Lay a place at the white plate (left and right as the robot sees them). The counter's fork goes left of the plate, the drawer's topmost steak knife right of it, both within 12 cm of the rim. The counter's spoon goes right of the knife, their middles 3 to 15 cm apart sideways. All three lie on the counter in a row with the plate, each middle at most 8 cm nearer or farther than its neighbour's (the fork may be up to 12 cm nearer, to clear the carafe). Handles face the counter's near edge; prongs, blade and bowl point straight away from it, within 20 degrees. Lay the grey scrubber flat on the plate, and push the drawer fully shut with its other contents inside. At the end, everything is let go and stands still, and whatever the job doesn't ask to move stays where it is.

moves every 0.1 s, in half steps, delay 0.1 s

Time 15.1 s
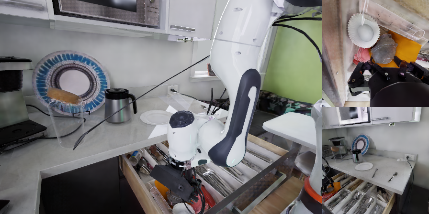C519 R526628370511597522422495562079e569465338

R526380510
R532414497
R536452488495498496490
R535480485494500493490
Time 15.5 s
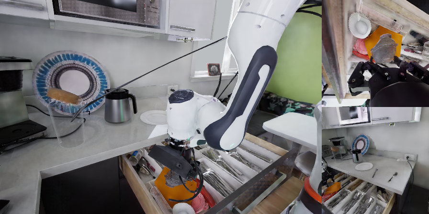C519 R524613373510597523422493562079e582458336

R532490488494500493490
R526492490496500494490
R520490494
R512488497
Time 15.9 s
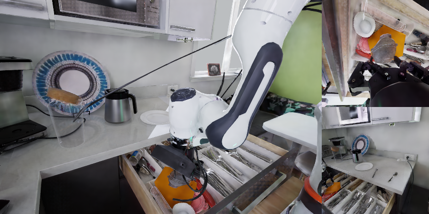C519 R527613372512597521422496562079e585457335

R507490499
R502494501
hold
hold
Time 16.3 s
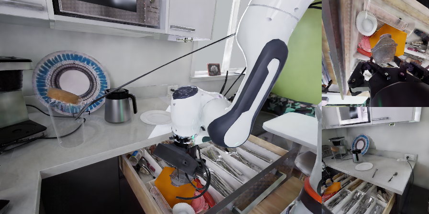C519 R529611372513597521422497562079e587456334

R498504499
R497504501
R497504501
R497504501
R497504501
R497504501
R497504501
R497504501
R497504501
R496502500
R496502500
R495500502
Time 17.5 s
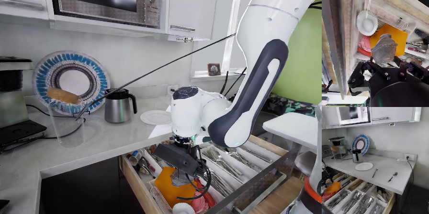C519 R529611372513597521422497562079e587456334

R495500502
R495500502
R496500500
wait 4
R492472527497492501490
R483446556496482500490
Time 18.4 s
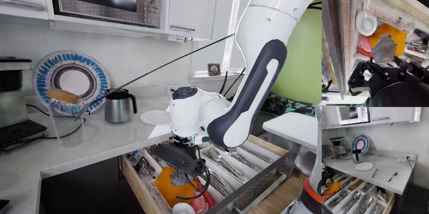C519 R528611372513597521422497562079e587456335

R477414589493472501490
R479390614492466499490
R482382626492464499490
R484382627492462499490
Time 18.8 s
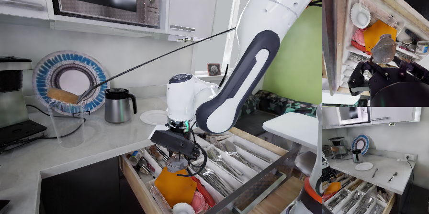C519 R523602383509598519415498552079e590455335

R485404614492464499490
R487428602490466498490
R489446592491470496490
R494466567493478497490
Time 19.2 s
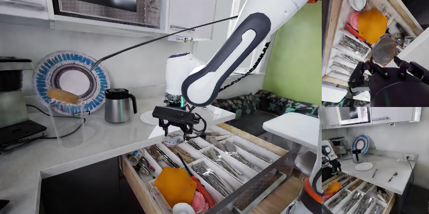C519 R519588400505598517407498537079e595454335

R491480573494480495490
R488488580494478495490
R486490593492476494490
R490494581494480495490
